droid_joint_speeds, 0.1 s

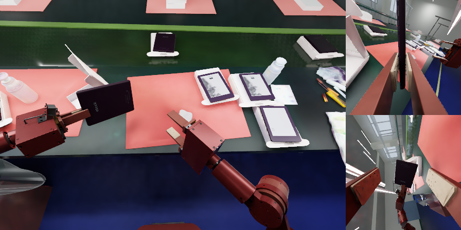R joints 140 -94 -110 -106 33 38 70, 592 -18 175, 76 64 -12, -19 5 -98, 70. L joints 12 35 -25 -117 -42 10 -38, 630 239 179, 58 -78 -24, -69 -62 36, 8. Base. Head 0 60. Camera 402 -2 560, 50 -4 -87, -3 -100 3

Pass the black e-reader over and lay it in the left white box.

[-0.03, 0.02, 0.01, -0.02, -0.02, 0.02, -0.01, 0.06, -0.03, -0.24, 0.22, 0.04, 0.09, -0.33, 0.32, 1.00, 0.000, 0.000, 0.00, 0.00, 0.00]
